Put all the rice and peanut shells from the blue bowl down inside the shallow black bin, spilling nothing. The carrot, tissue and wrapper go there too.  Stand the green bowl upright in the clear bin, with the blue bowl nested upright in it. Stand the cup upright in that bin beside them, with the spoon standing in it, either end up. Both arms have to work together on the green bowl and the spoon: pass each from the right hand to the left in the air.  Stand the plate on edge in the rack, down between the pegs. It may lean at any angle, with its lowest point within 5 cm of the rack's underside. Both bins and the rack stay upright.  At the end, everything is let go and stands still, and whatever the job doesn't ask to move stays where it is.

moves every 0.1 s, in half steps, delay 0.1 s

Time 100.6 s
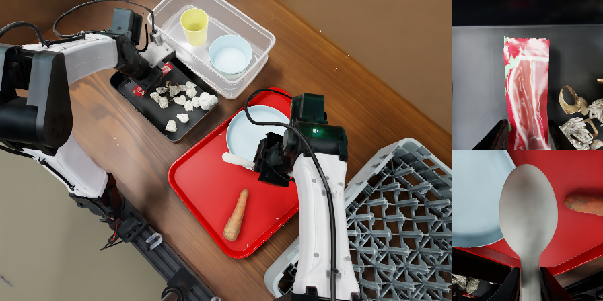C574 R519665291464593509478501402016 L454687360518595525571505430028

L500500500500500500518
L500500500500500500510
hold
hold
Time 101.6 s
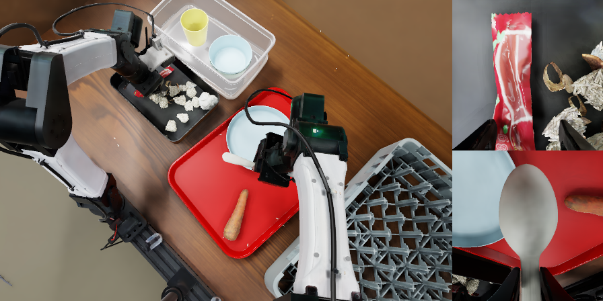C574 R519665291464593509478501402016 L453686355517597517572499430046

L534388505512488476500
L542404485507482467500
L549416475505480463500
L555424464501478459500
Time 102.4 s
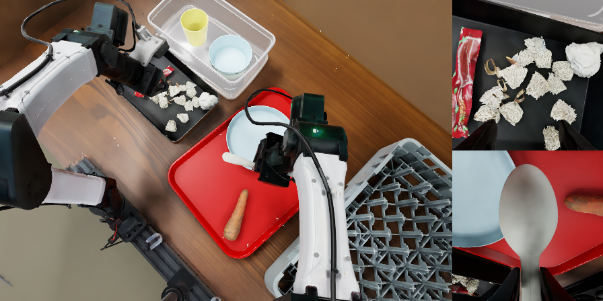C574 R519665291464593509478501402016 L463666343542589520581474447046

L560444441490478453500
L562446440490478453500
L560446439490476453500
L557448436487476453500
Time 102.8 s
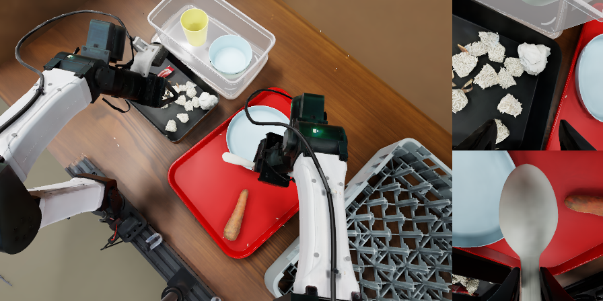C574 R519665291464593509478501402016 L470660333558579522579454459046

L556448434484476453500
L553450434483476455500
L553452434483476455500
L552458436480476458500
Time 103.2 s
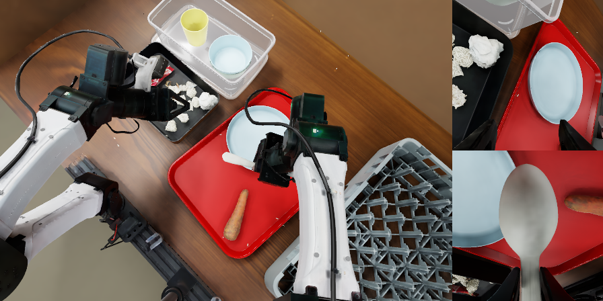C574 R519665291464593509478501402016 L479654323572565526570435469046

L550466434478476459500
L550478437478474465500
L550488443480472472500
L548500454481472479500
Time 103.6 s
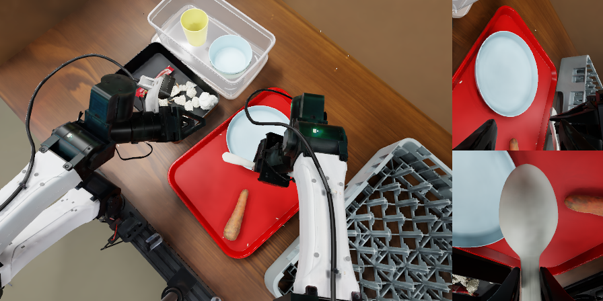C574 R519665291464593509478501402016 L489648310583549525555420477046

L544510467484470485500
L535516481489470492500
L531516491494472494500
L524514501500474497500
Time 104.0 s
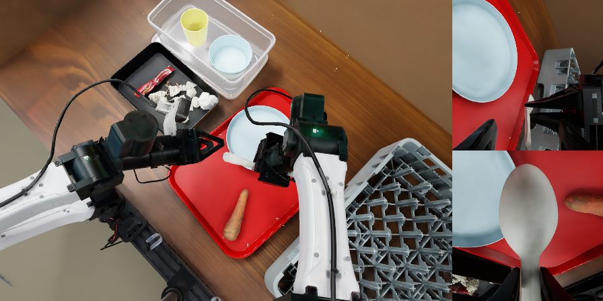C574 R519665291464593509478501402016 L499650300586544525548413485046

L520516503501478501500
L516512504503482500500
L516504504504486499500
L513504501504488499500
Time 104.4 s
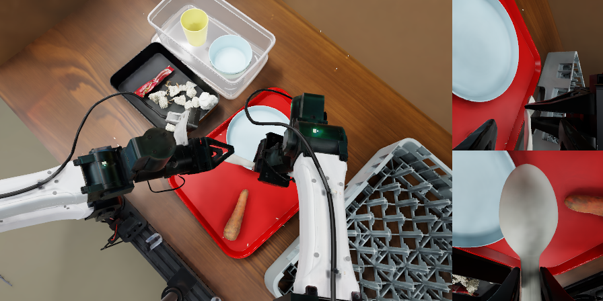C574 R519665291464593509478501402016 L504654297585545528550414490046

L511502500504490499500
L509500503506490497500
L507498504506492497500
L509498503507492499500
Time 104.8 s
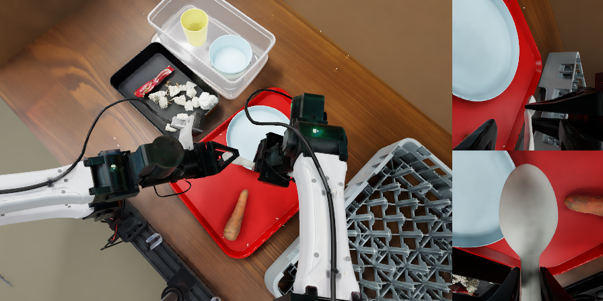C574 R519665291464593509478501402016 L506656296584545529550414491046

L510498498506494500500
L508498500504494499500
L509494503506492497500
L507490504507494496500
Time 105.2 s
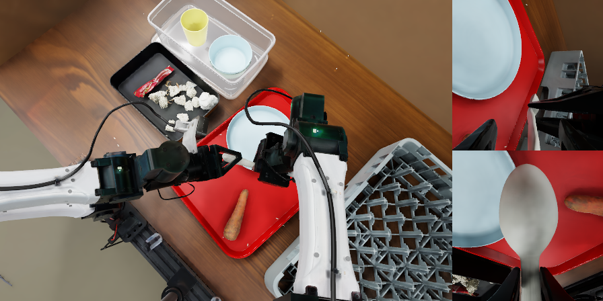C574 R519665291464593509478501402016 L508657294584546530551414491046

L503490506506494497500
L500490508506494497500
L500490506506494497500
L500490506506496497500
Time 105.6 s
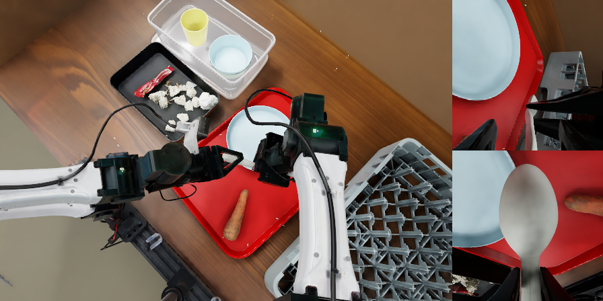C574 R519665291464593509478501402016 L508657294583546530550414492046

L500490506506496497500
L500490506504496499500
L499492504
L500492503
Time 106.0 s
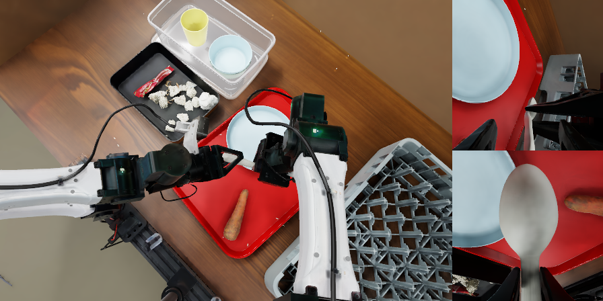C574 R519665291464593509478501402016 L508657295583545532550414491046

L500492500
L501494499
L501496499
hold
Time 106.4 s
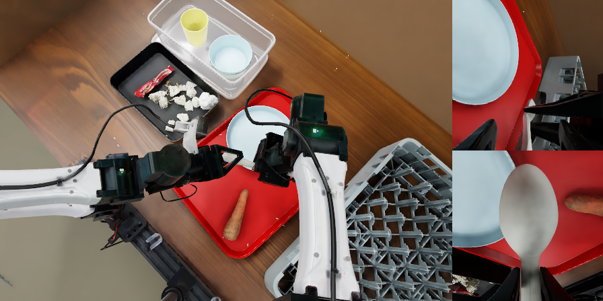C574 R519665291464593509478501402016 L508656295583545533550414491046

hold
L500498500501500499460
L500496500501500499460
L500498500501500499477
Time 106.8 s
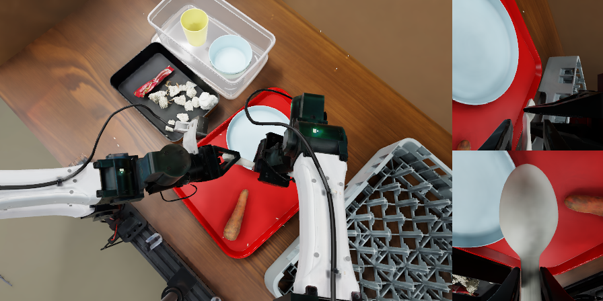C574 R519665291464593509478501402016 L508656295583545533550414491015

L500498500500500500493
L501498499499500499494
L503496500499500499494
hold
L503496500
hold
hold
hold
hold
hold
L503496500
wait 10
R499500499500500500514
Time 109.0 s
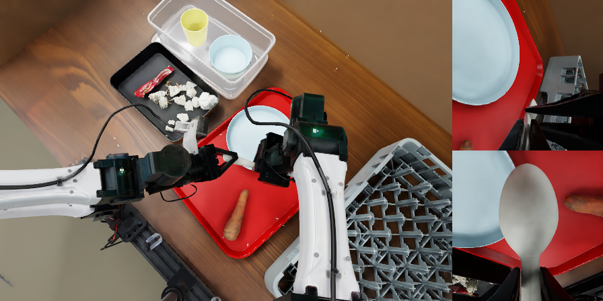C574 R519665291464593509478501402016 L508657295583545533551414490006

R499500499500500500511
R499500499500500500505
L494512500
L493512499
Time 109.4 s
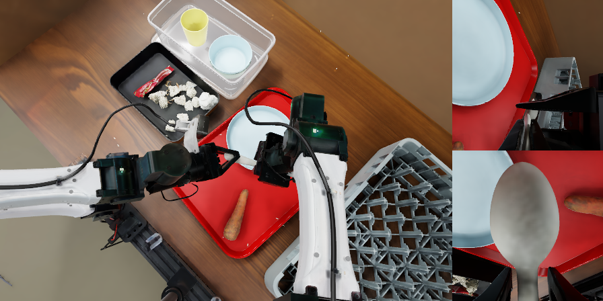C574 R519665291464593509478501402027 L509655295584543534549413491006

L494512497
R507482496 L494512497
R514464494 L494512500
R527446501508494494500 L494492500504502507494
R541436509517488489500 L493472501509500511495
R550456515524478479500 L497434511513500513495
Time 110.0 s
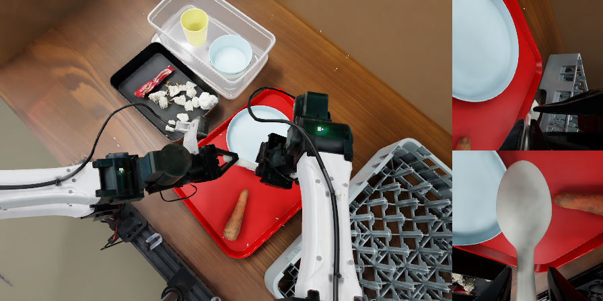C574 R520662289464593506478498403027 L508656294583546532551414491006

R553474518528470471500 L503396523518500507495
R550488515531466466500 L498398542521502507495
R548494514534464463500 L489414560523502511495
R547502504529464462500 L485428572521504513495
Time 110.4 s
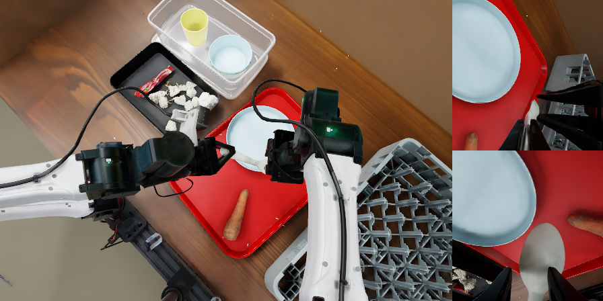C574 R526660293473595514491512401027 L505647298577554534561422486006

R548508500525464460500 L487440574521508513495
R547516498524464462500 L485452575520510514495
R544514501525464460500 L484466571517512517495
R544510501525464460500 L484470571517514517495
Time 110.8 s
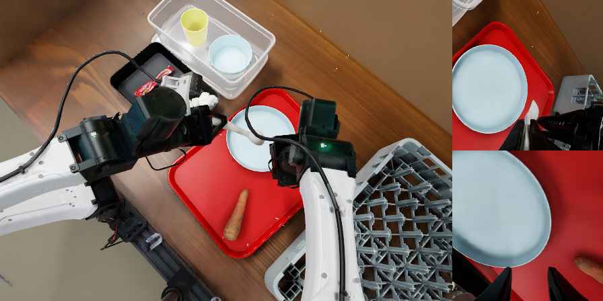C574 R532666295486596524511526404027 L501639311571558541568430481006

R544506501526464459500 L484468571517514517495
R544508504526464459500 L484468571517514517495
R544510501525464460500 L484468571517514517495
R544510501522464460500 L484468574517514517495
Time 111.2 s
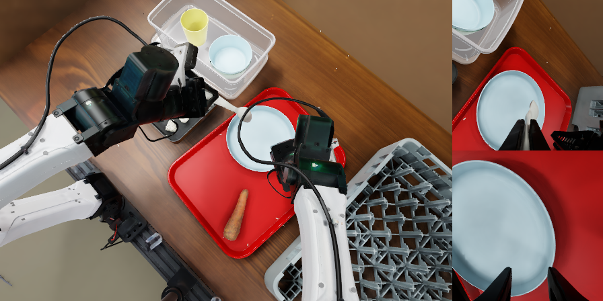C574 R536671297496593536530535411027 L497637323566562543574437476006

R544510501522464460500 L482468575517514517495
R542508502524464459500 L481468577517512517495
R542508502524464459500 L480470578517512517495
R535502498518470464500 L478470579517512517495
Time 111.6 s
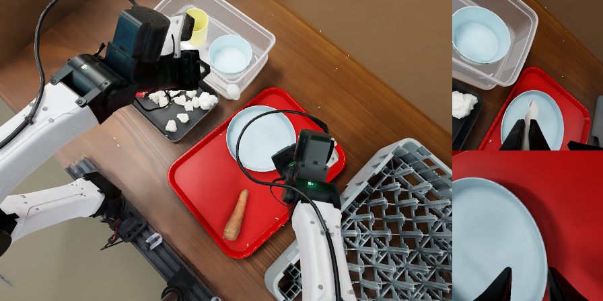C574 R542678299505586550553540425027 L493633337560566546580448469006

R528496497514476472500 L478472579517512517495
R520484497510484482500 L478470579517510517495
R514476500507492487500 L478470579517510517495
R513472501507496490500 L475472582519508518495
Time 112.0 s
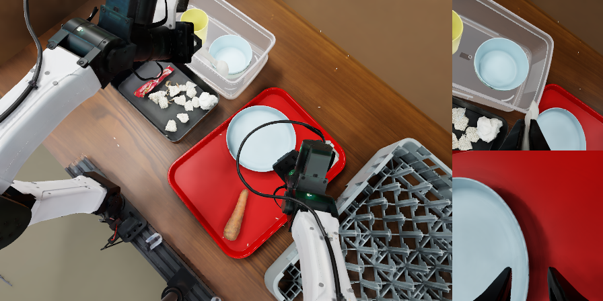C574 R544681298508583555565537434027 L488630350555568549583458464006

R511470503508498491500 L473474582517508520495
R511470503507498493500 L473474582517508520495
R510472501507498493500 L473474585517508520495
R510476501506500494500 L471476584517506520495
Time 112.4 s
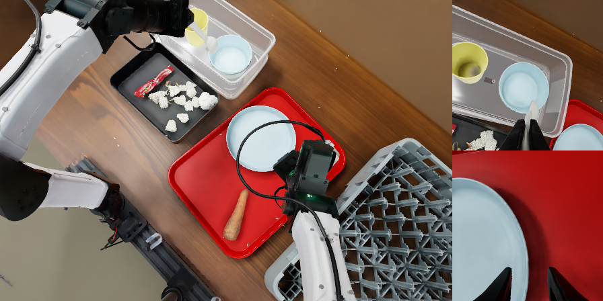C574 R545680299509583556567537435027 L485626363550569552586469459006

R506488500 L470478585516506521495
R504498499 L468480584516504521495
L467484580514504520495
L472490563511502517495
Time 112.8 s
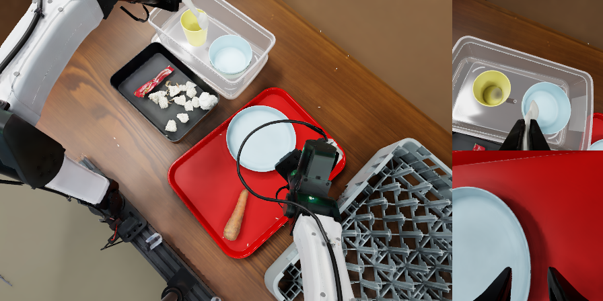C574 R546678299511581557567536436027 L481623376546569556586480454006

L474500553511500517495
L478508545511500517495
L478510543510498515495
L479508541510498513495
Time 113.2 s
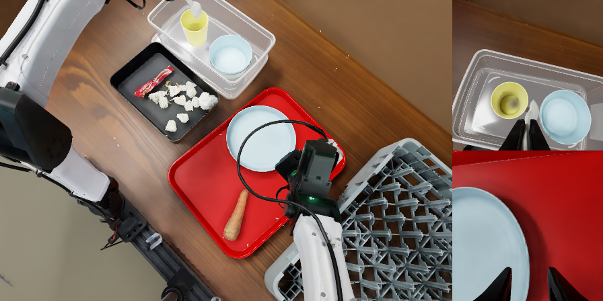C574 R546678299511581557567536436027 L479624382542570558586489451006

L479504538509498511495
L482500533509498508495
L485504524507496507495
L487508519507496507495
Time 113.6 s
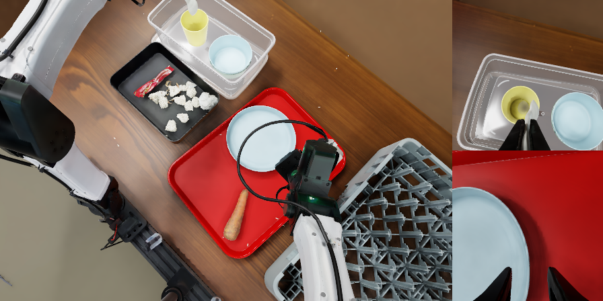C574 R546678299511581557567536436027 L478625385540570559586494450006

L487518516504496507495
L487528510501496507495
L489528506499496507495
L489522503497496506495
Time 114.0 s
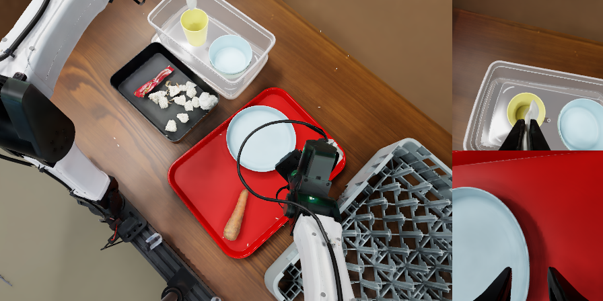C574 R546678299511581557567536436027 L477625387538568563587497450006

L492516503
L492514503
L492516503
L493514501
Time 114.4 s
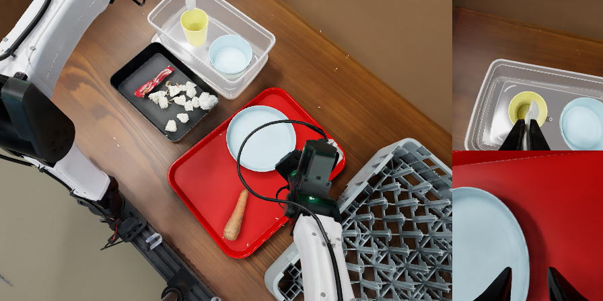C574 R546678299511581557567536436027 L477626387537568563587498450006

L493514501
L494510503
L497506503
L497504503
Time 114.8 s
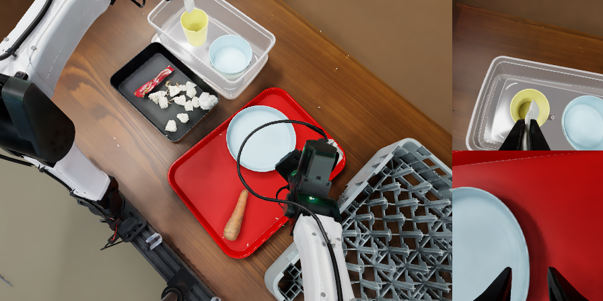C574 R546678299511581557567536436027 L476627387536569563587499451006

L499504501
L499504501
L499504501
L499504501
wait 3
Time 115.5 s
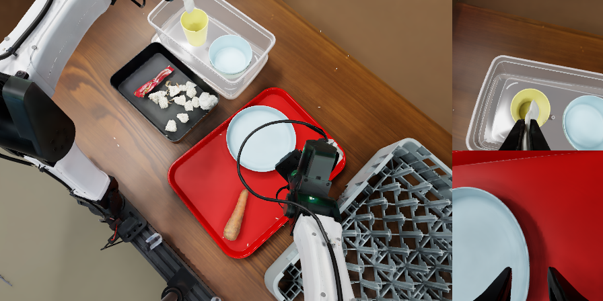C574 R546678299511581557567536436027 L476628388536569563587499451006

hold
R496514504 L501520501
R492528509 L501538501
R486550511 L501562499500502500495
R480576509494500503500 L500572497501502499495
R480582503492500503500 L499574496503502500495
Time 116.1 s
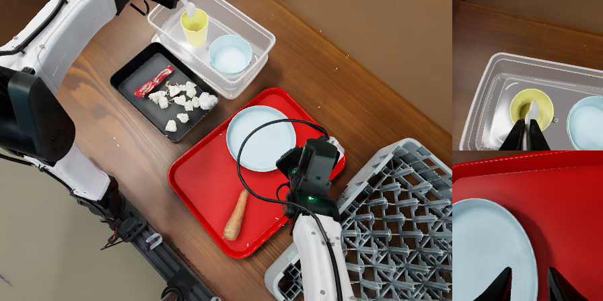C574 R546678302512578562567539437027 L477635389536568564587499451006

R480572495489500503500 L500566494503502497495
R484550496490500502500 L501542493
R489536497492500500500 L501534493
R490534496492500500500 L503528497503500497495
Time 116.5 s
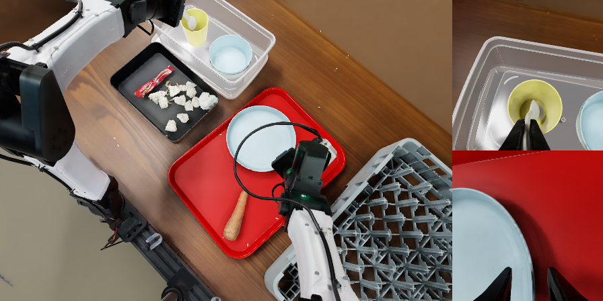C574 R545684302511579561567539437027 L476646389536567565587500451006

R490532496493500501500 L504528499
R490530496493500501500 L503530497
R490530496493498501500 L503524497500500497495
R489532494492498500500 L503518497
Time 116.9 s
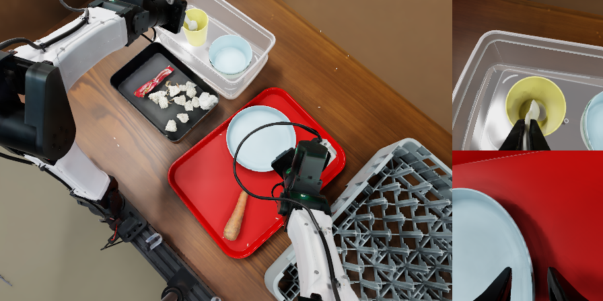C574 R545684302511579560566539436027 L476652389537565566587500451006

R490526496494498500500 L503516497
R494514497 L504514499
R499504499 L504516499500500497495
L503516497
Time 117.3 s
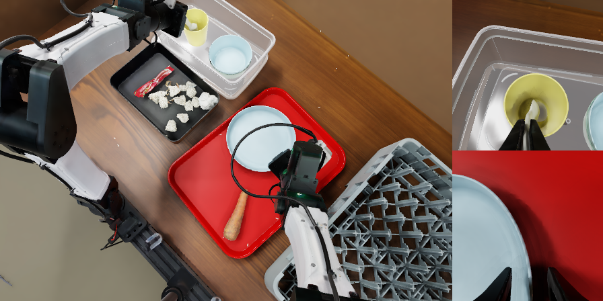C574 R544688302511580559567538436027 L476654389537565567587501451006

L503512497
L503506497
hold
L503498500
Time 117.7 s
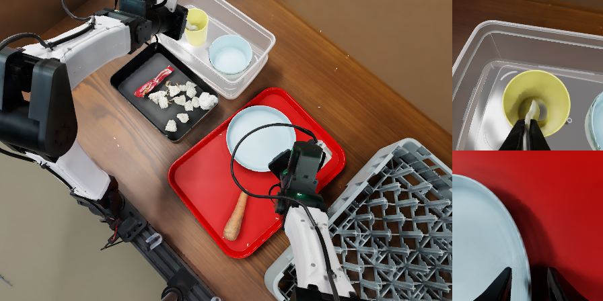C574 R544688302511580558567538436027 L476656389537565567587501451006

L504498499
L504498499
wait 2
R500502500500500500473 L503498500500500497540
R500502500500500500473 L503498500500502497540
R500500500500500500493 L501498499500502500532
L501500499500502500508
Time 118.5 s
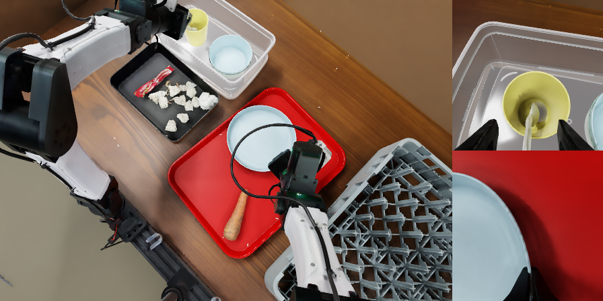C574 R544688302511580559567538436003 L476656389537564567588500452046

hold
hold
hold
hold
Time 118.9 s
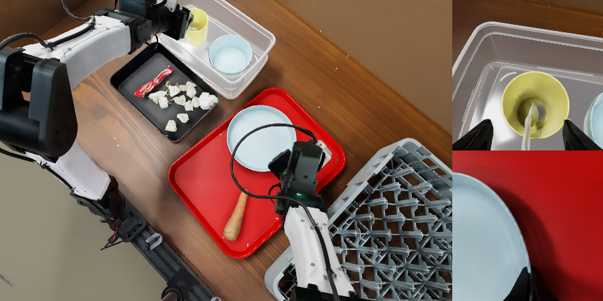C574 R544688302511580559567538436003 L476656389537564567587500451051

R500480500496500499498 L493488485
R501460499496500496498 L486474472
R503430503496502493498 L480458452
R503406506497502492498 L478430442504500499500
